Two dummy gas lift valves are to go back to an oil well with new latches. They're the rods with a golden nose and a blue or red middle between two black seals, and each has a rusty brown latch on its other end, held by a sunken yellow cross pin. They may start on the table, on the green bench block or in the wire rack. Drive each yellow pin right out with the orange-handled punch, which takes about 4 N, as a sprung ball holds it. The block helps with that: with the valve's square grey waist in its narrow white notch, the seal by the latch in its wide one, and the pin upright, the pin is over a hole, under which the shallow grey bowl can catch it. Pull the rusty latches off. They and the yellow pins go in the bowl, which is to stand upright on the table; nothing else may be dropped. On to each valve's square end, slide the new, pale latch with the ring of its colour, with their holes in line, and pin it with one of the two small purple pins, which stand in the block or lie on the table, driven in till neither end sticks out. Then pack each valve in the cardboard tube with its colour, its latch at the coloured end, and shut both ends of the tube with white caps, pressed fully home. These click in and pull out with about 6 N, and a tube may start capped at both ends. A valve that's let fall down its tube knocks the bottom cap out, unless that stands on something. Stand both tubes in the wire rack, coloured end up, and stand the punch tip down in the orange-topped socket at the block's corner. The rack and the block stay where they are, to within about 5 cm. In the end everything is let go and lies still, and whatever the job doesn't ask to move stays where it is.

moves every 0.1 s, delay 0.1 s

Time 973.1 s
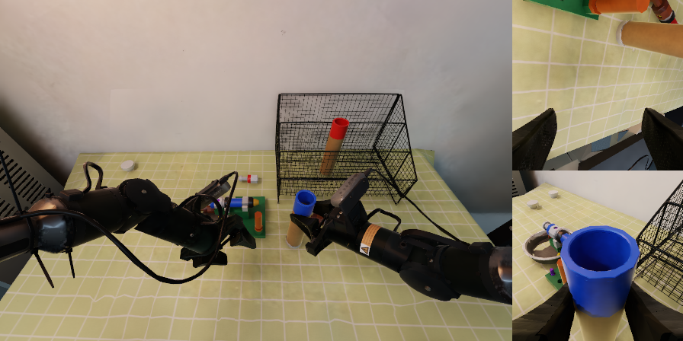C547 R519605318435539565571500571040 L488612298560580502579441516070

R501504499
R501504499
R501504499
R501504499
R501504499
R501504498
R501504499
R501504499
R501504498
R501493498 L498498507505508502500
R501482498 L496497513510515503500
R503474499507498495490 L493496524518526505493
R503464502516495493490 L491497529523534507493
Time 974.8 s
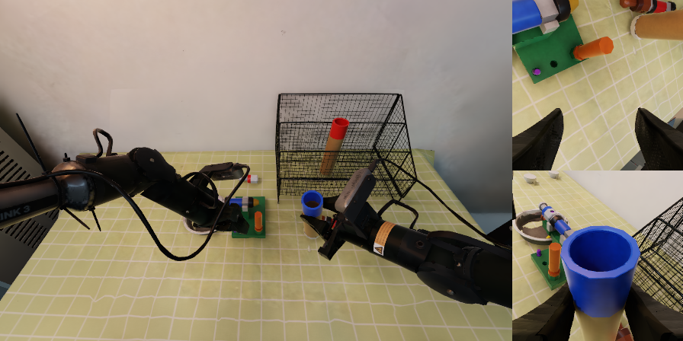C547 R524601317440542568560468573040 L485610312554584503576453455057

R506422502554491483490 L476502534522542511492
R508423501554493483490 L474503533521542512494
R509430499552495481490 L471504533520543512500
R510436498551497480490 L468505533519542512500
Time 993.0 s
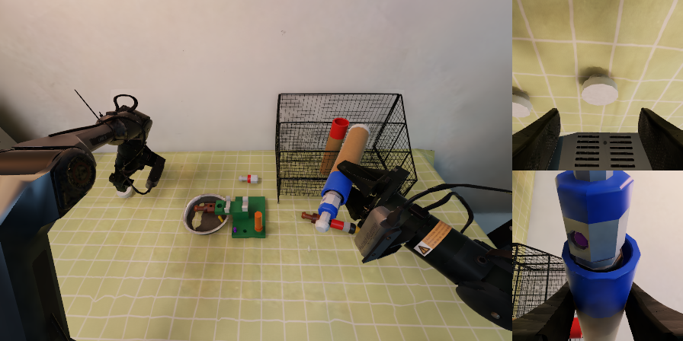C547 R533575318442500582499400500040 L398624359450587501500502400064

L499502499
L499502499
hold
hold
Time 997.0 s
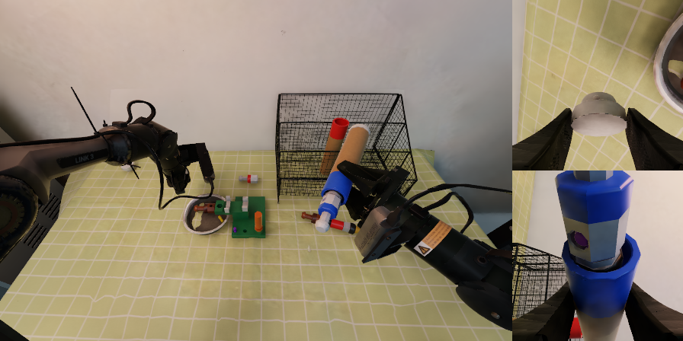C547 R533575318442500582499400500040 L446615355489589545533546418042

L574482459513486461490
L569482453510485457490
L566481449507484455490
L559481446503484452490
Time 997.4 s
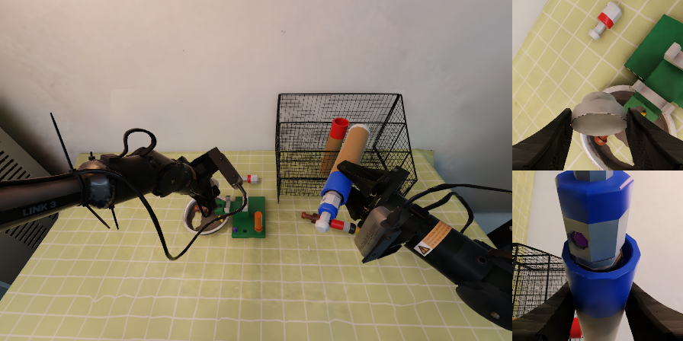C547 R533575318442500582499400500040 L469611339516582555562535430042

L555481444500483450490
L547479446497484449490
L541477449494483448490
L536473454491486449490
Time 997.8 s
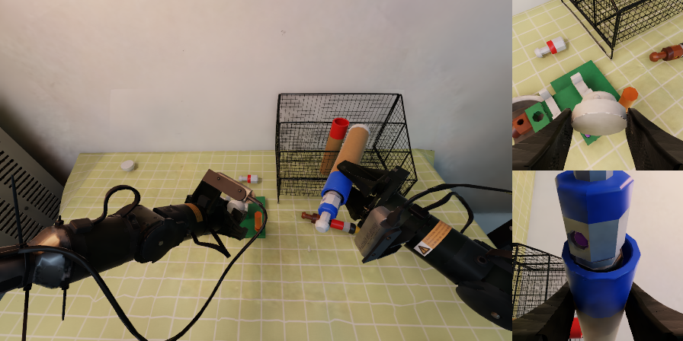C547 R533575318442500582499400500040 L487608319545567559583494444042

L534470456489488449490
L532465460486490449490
L530461464484491450490
L530457468481493450490
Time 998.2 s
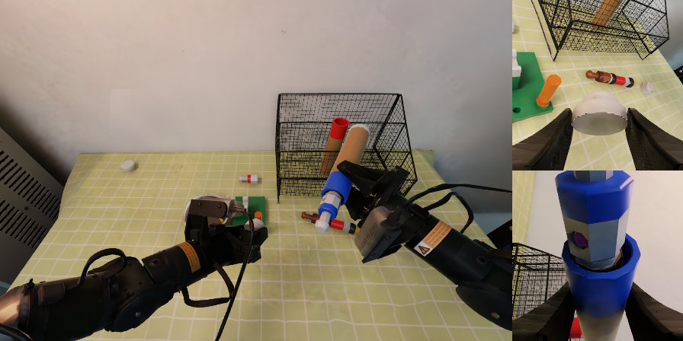C547 R533575318442500582499400500040 L498600303567547558573445460042

L531454469480494450490
L532451472479497453490
L531450474479498455490
L527458479482500464490
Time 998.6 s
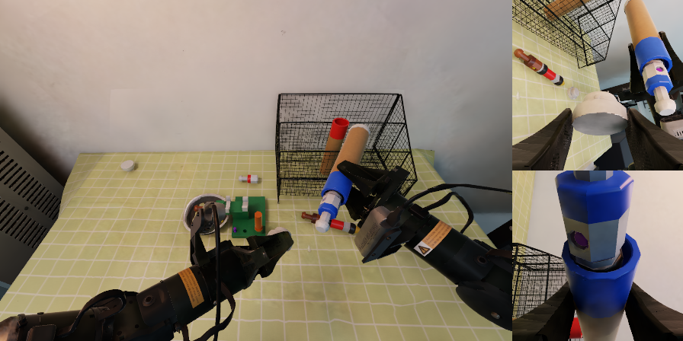C547 R533575318442500582499400500040 L509587291582522553536408483042

L525462482485501470490
L519471493490500478490
L515478500494500485490
L514485512498499491490
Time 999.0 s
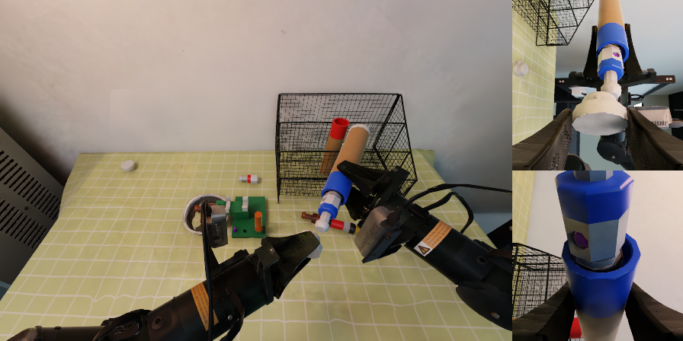C547 R533575318442500582499400500040 L517577286586506550507400500042

L515489520500500495490
L516491526502500496490
L516493528502500497490
L515495526
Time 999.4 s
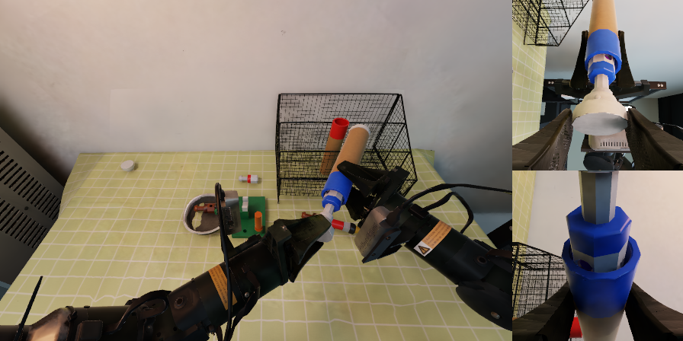C547 R533575318442501582499400500040 L522575292587503550502400503042

L514494523
L509495515
L505496508
L502496503
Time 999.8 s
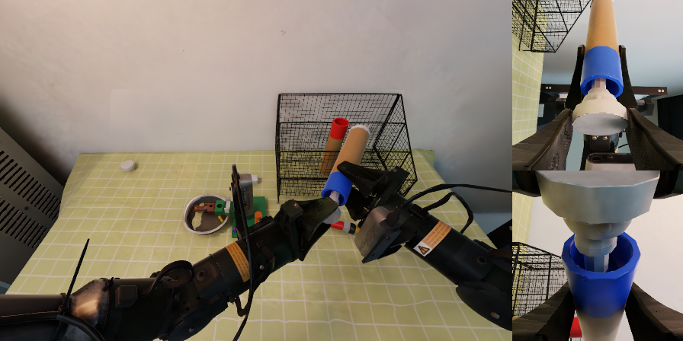C547 R533575318442501582499400500040 L526575298587503550502400503042

L502496502
L501496502
L501496502
L501496502
L501496502
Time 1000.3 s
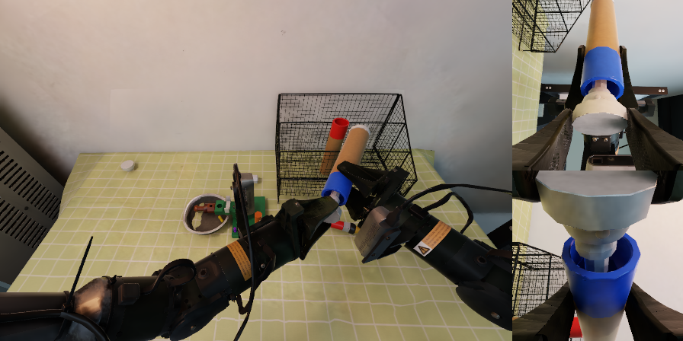C547 R533575318442501582499400500040 L526575298587503550502400503042

L500496501
L500497500
L500497500
hold
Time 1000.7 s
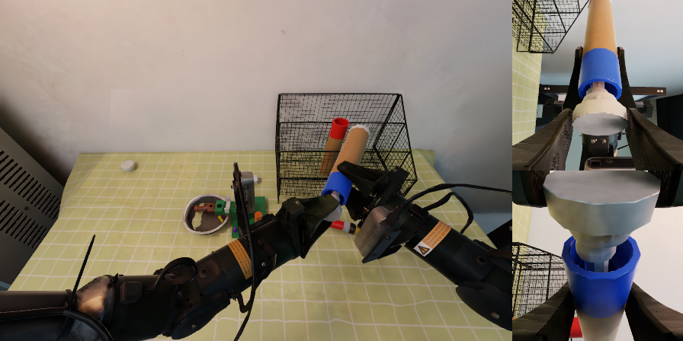C547 R533575318442501582499400501040 L526575299587502550501400502042

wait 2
L503500502
L505500505
L506501508
L506501510
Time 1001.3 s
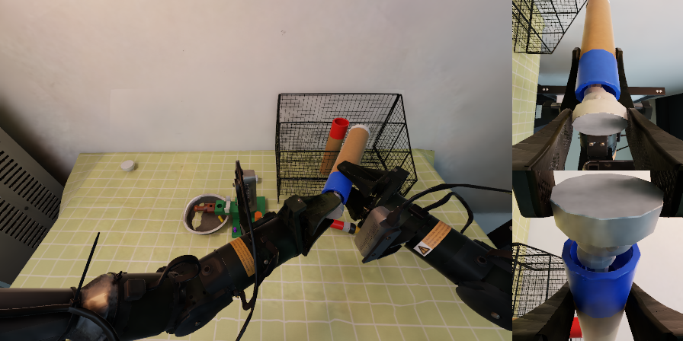C547 R533575318442501582499400500040 L527574300586501550501400501042

L504502507
L502502504
L501501502
hold
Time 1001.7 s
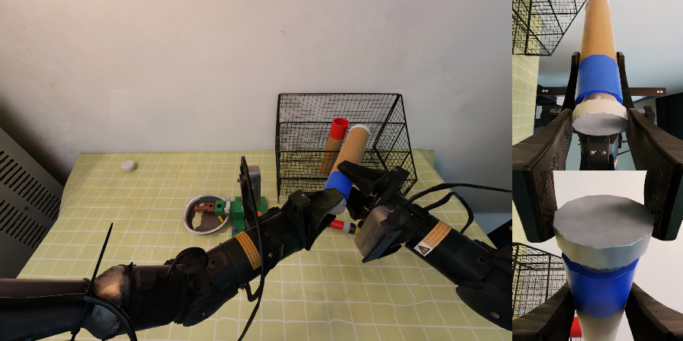C547 R533575318442501582500400500040 L528574301587501550501400501042

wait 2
L502501504
L503501507
L504500509
L505500510
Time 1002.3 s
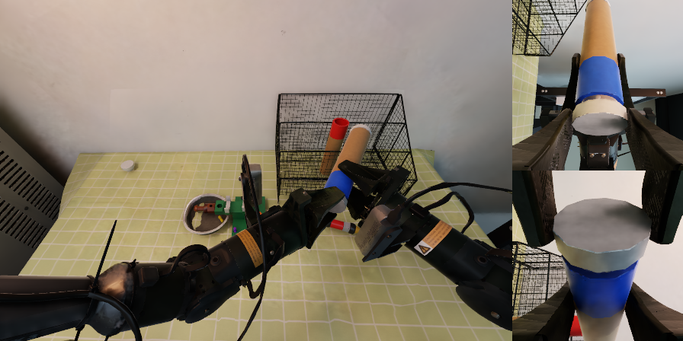C547 R533575318443500582500400501040 L529574302587501550500400501042

R499500498 L503501508
L501501504
R498501498 L500501503
R498500498 L500501503
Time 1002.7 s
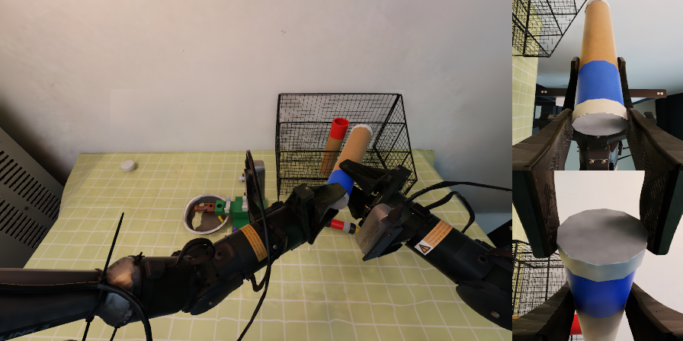C547 R534575319444500583500400501040 L530574304587501549500400501042

R498500498 L500501503
R498500498 L500501503
R498500498 L500501503
R498500498 L500501503
R498499498 L500500503
R498499499 L500500502
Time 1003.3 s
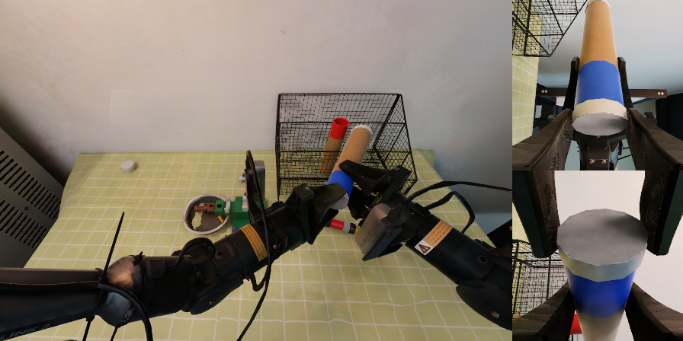C547 R534575319444501583500400501040 L530574304587501549501400502042

R498499498 L500500502
R498499498 L500500502
R498499499 L500500502
R498499498 L500500502
R498499498 L500500502
R498499498 L500500502
R498499499 L500500502
R498499499 L500500502500499501515
R498499498 L500500502500499501515
R498499498 L487500494501500501512
R504499502 L472504483
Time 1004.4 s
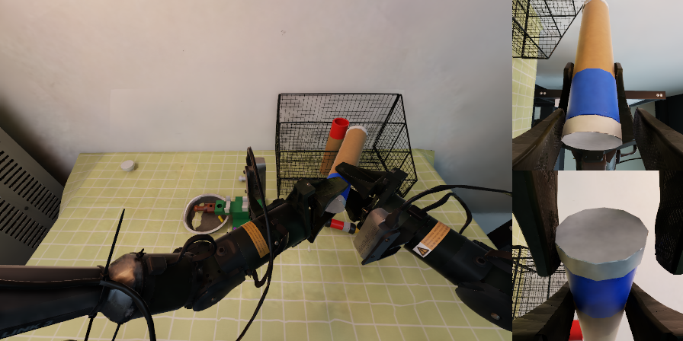C547 R532576317441501580498400500040 L530574305587501550500400501055

R502495514492504508490 L454504489508496511500
R497491522484505515490 L443502500516492520500
R493486533472507524490 L435504510522490531506
R491485539464509531490 L430509515524489539506
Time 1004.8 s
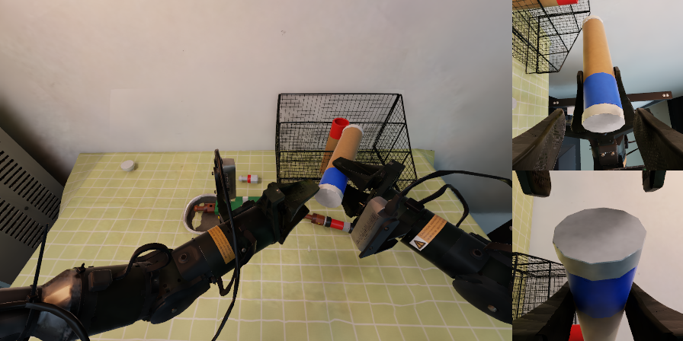C547 R530573320441503581507401508040 L516573305583505556513401491057

R492485540460511534490 L427515510524490544507
R493486539459512536490 L426519505523491547500
R494489538460514536490 L425524497521493548506
R494491537460515536490 L424527492518495549500
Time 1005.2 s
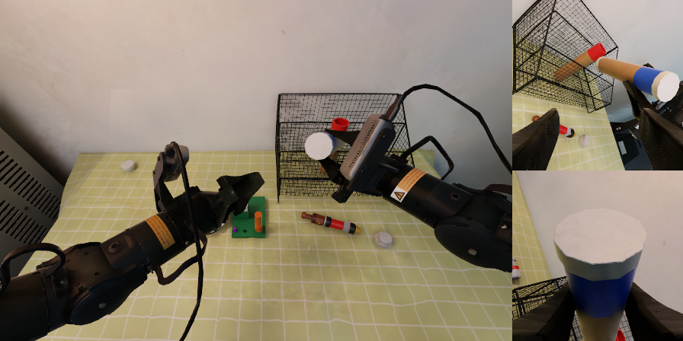C547 R527567332447515584543420542040 L492574311568522570556423470066

R493497540461516536490 L425531484515497550500
R492502542461518536490 L426534479512498551500
R489511542465517532490 L435535476509499547500
R488518541468516528490 L442535475505500543500
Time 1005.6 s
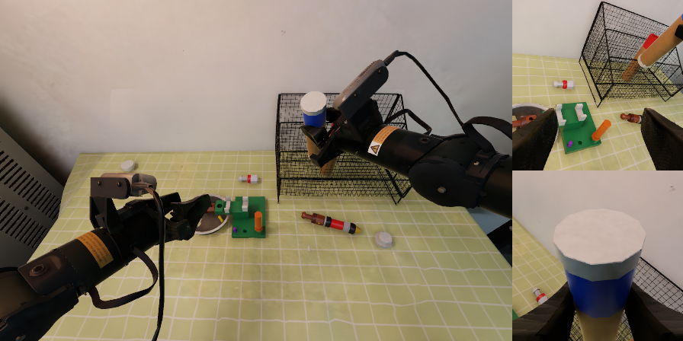C547 R523565345453530583575464555040 L467581308547538580588469463068

R489520533475512521490 L457530479502501533500
R490519526481510516490 L468524482501502525500
R495512515489506510490 L482518488500502514500
R499505508494504506490 L492513492499502507500
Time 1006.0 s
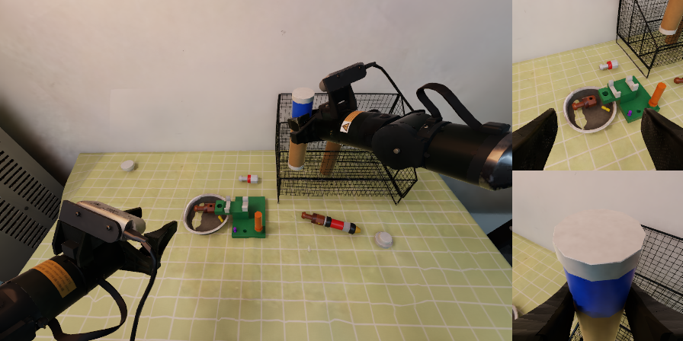C547 R519571355456541580587495550040 L453587303532547582592504462068

R501500504497503503490 L498510495498501502500
R502498503498502502490 L499508496
R502499503498502502490 L499508496
R502500502 L500508496
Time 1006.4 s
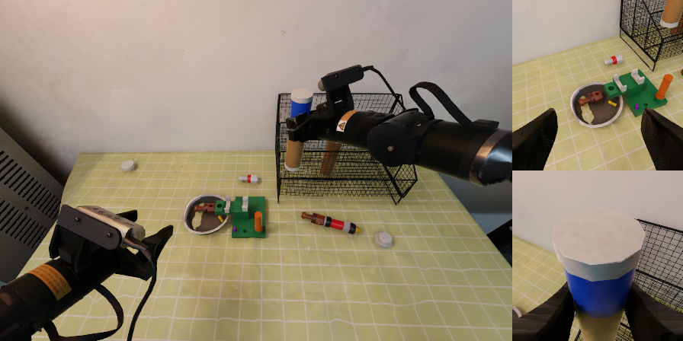C547 R519572356456541580588499548040 L451588302530548582592507462068

R501500502 L500507496
L500504498
L500502499
hold
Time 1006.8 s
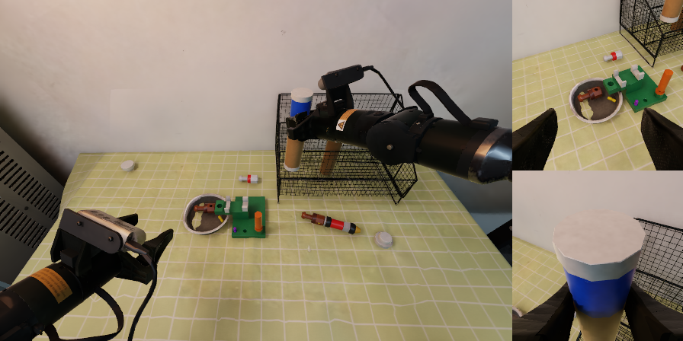C547 R519572356457542580588501548040 L451590301530549582592507461068

hold
hold
hold
hold
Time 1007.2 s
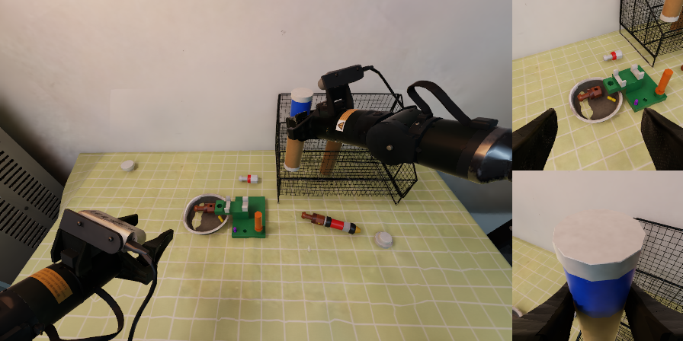C547 R519572356457542580588501547040 L451590301530549582592507461068

R502507501
R504513502
R502526502501500499490
R501536501
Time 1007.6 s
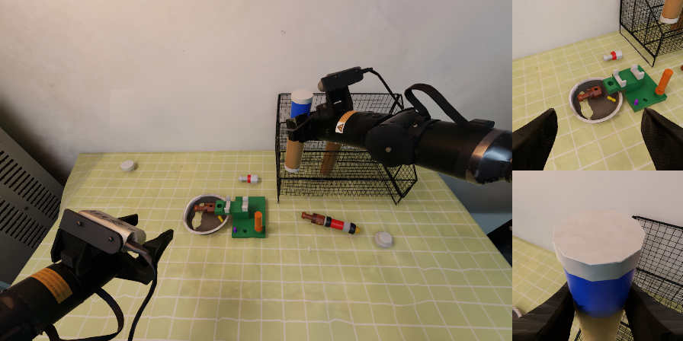C547 R519574357457542580588500547040 L451590301530549582592507461068

R500544500
R500547500
R500538500
R500530500
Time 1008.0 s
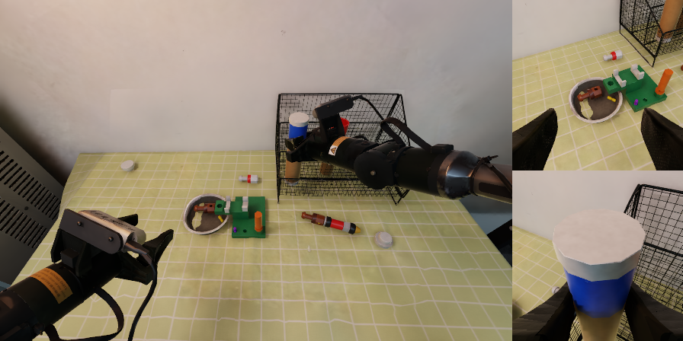C547 R519588357457544579588499548040 L451590301530549582592507461068

R500519500
R500514500
R500508500
R500505499
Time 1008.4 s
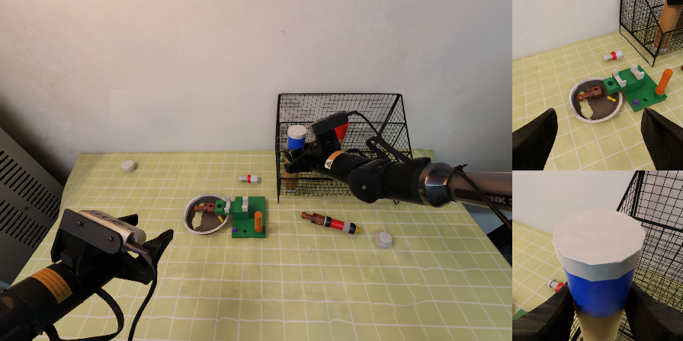C547 R519595357457543580588499547040 L451590301530549582592507461068

R501504498
R501504498
R501504498
R501504498
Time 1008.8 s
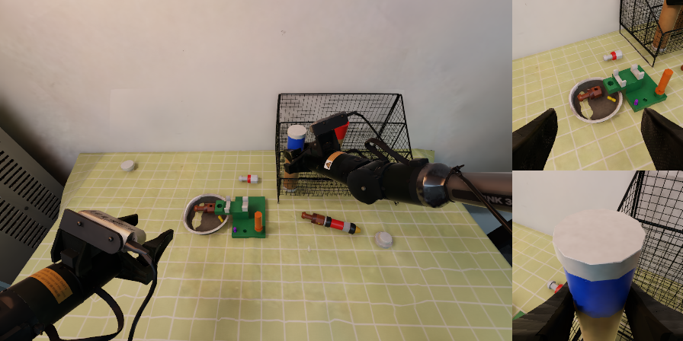C547 R519595357457542580588499547040 L451590301530549582592507461068

R501504498
R501504498
R501503498
R500503499
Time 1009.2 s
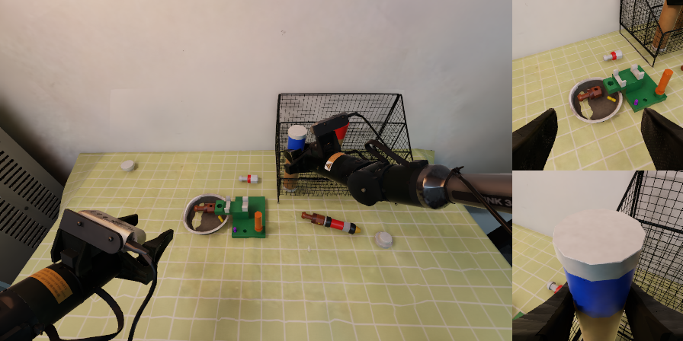C547 R519595357457541581588499547040 L451590301530549582592507462068

R500503499
R500503499
R500502499
R500502499
R500502499
R500502499
R500502499
R500502499
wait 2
R500502499499500500521
R500502499499500500521
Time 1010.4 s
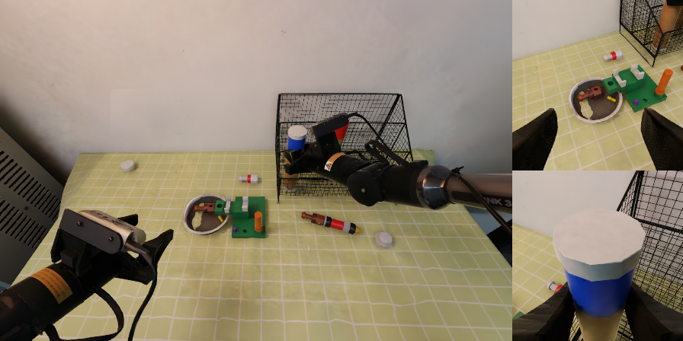C547 R519595357457541581588499547041 L451590301530549582592507462068

R508495487499501500518
R516488474
R524490467490507506500
R527496467481512513500
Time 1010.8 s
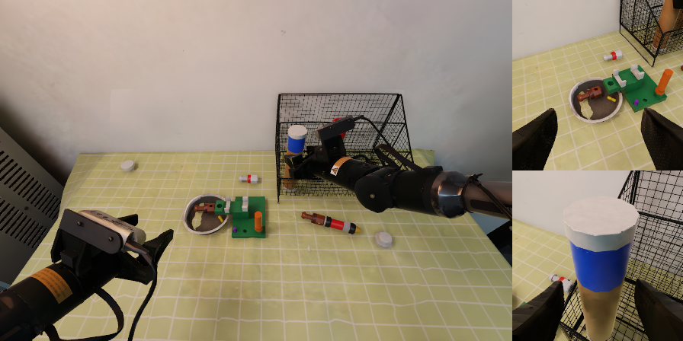C547 R522594352458543580589501546059 L451590301530549582592507462068

R528506472472519521495
R528514476466524526495
R529518480464528527494
R528519481464529528500
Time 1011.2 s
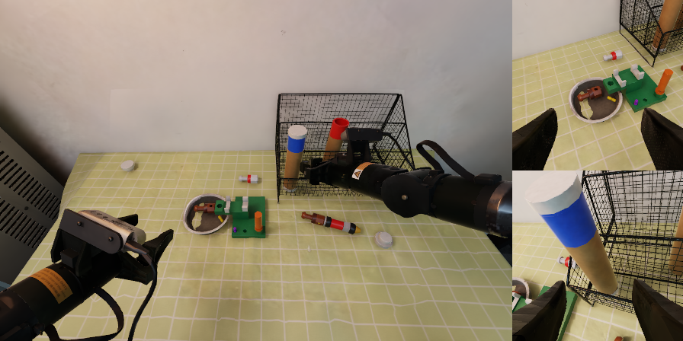C547 R530596342463558573592531523054 L451590301530549582592507462068

R526518482465530527495
R525516484467531527500
R523516486468533527495
R522516488469534527500
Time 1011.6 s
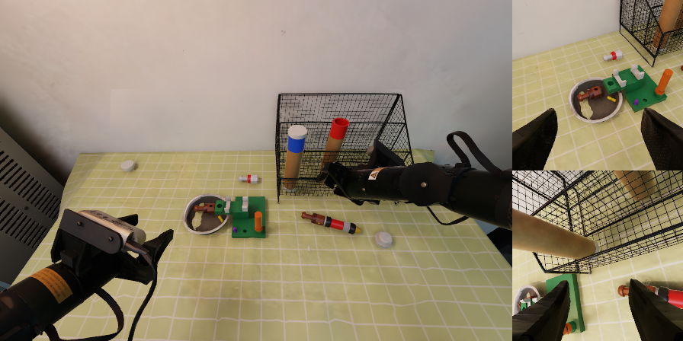C547 R539604335466574558578556474048 L451590301530549582592507462068

R521518489469535526500
R520521490469535525500
R519525491469536524500
R519527491469537524500
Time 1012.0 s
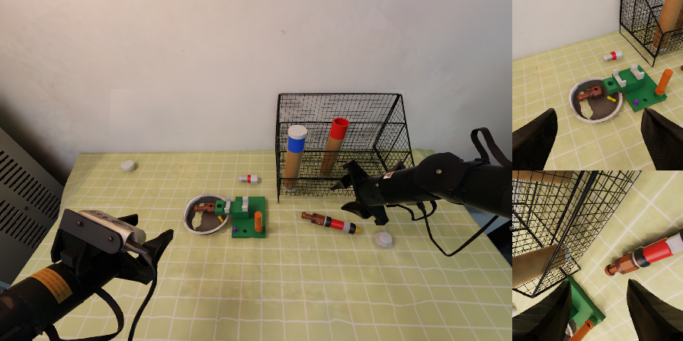C547 R546610330464582545542557429046 L451590301530549582592507462068

R518528490470538523500
R517530488469538522500
R514529487472534518500
R513526488476530516500
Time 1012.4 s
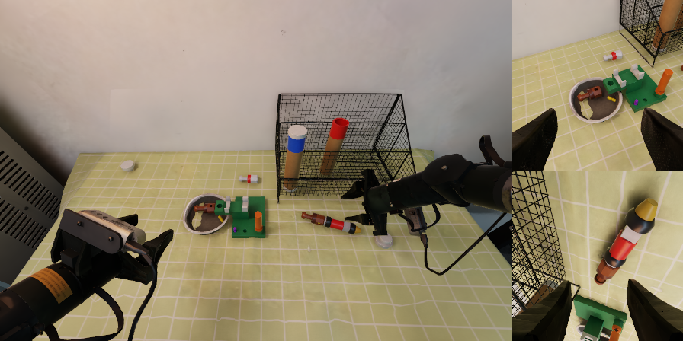C547 R552619328460585534495535407046 L451590301530549582592507462068

R509520490482522511500
R507514493487516508500
R503508495492509505500
R502505497495505503500
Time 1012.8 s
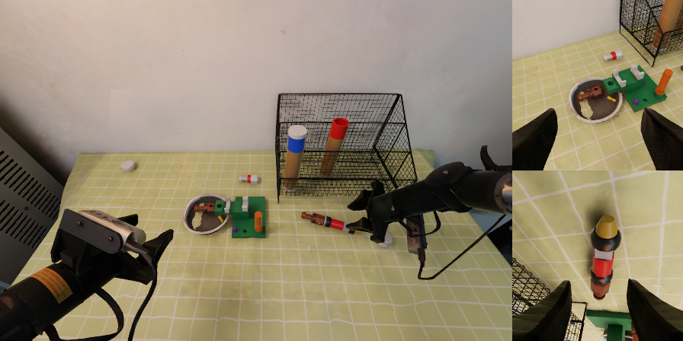C547 R555625325458586529470517406046 L451590301530549582592507462068

R501503497497502502500
R501503497497501502500
R501503497497501502500
R500503497497501501500
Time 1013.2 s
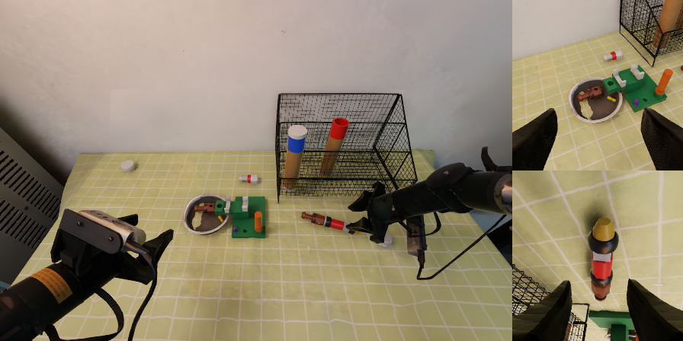C547 R555625325457586528467515407046 L451590301530549582592507462068

R500502498
hold
hold
hold
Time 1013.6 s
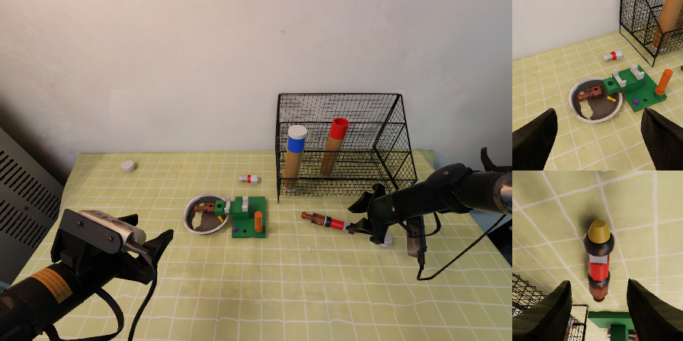C547 R555626324457586527466512407046 L451590301530549582592507462068

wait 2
R494510504
R488521507
R485526511
R486525513503500499500
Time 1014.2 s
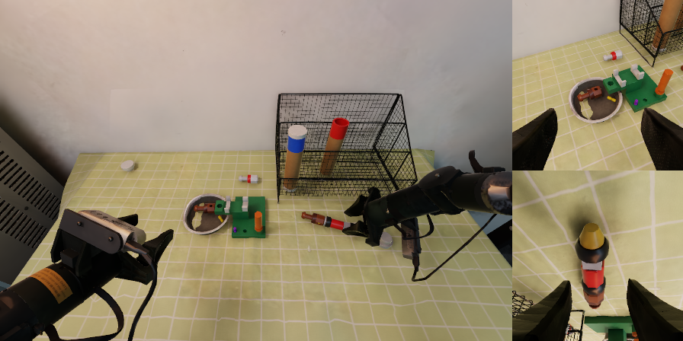C547 R553630324456586524467509406046 L451590301530549582592507462068

R489520511503501499500
R492515509503501499500
R495508507503500499484
R498504505502500499484
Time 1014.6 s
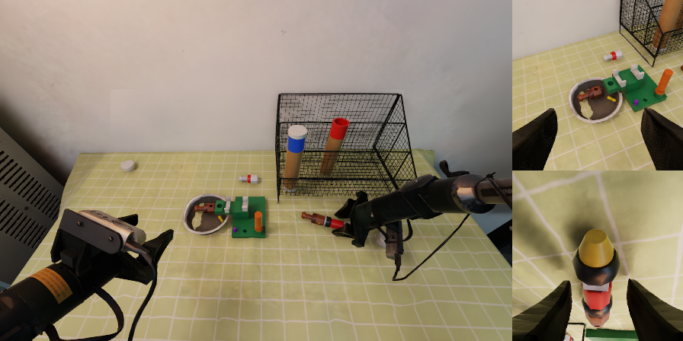C547 R549637327456586526466511407042 L451590301530549582592507462068

R500501503502500499492
R500500503
R500500503
R500500503
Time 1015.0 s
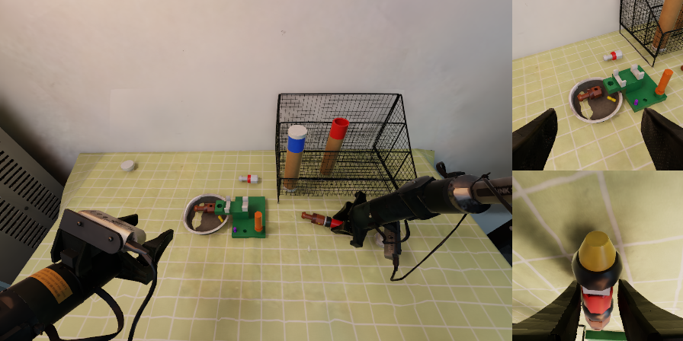C547 R549637328456586526466511407030 L451590301530549582592507462068

R500500502501500499469
R500500501501500499470
R500500500500500500477
R500500500500500500477
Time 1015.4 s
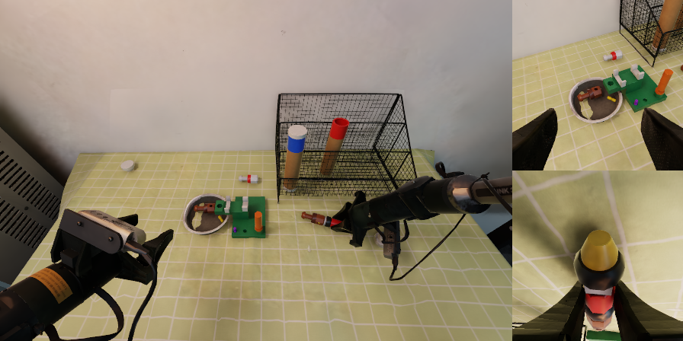C547 R549637328457586527466512407023 L451590301530549582592507462068

R500500500500500500477
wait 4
R499484499501498500490 L511504501491504500500
R498469499503496500490 L523507502482507500500
R489454496512483499490 L545509502471515499490
R480445493520469499490 L562509501464521496490
R473443491526459498490 L577504500463527491487
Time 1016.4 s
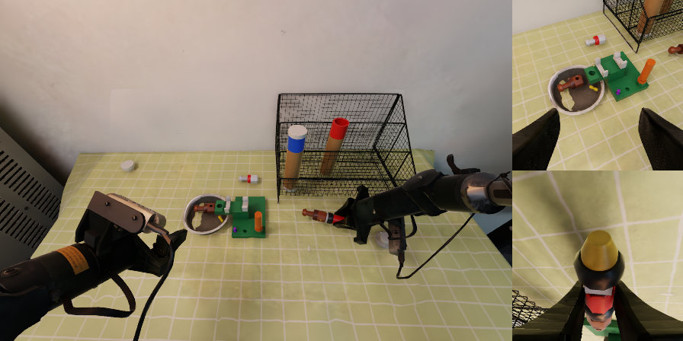C547 R548629327456585529475519405023 L460592302538565566588497453062

R472444489529455497490 L585499500465529486492
R472445488530455496490 L588491503471531480492
R473445487531455495490 L587485505475530476495
R474444486532456495490 L578481509482527474500
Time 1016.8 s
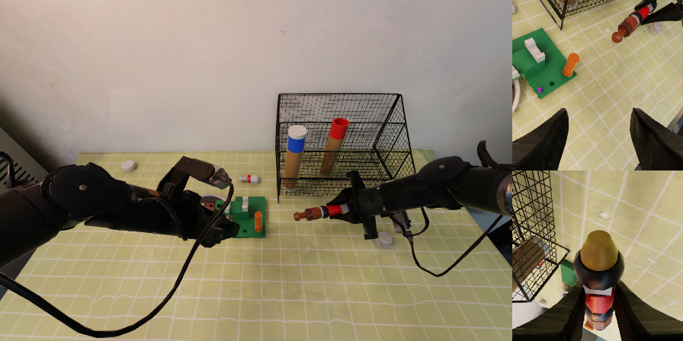C547 R539613324445578530520547414023 L487592303562575522568463437049

R476444485533457495490 L568477511487523473500
R480447485531463496490 L551480510492517477500
R482450485529468497490 L538483507495513481500
R487459488523476498490 L522489502498508489500
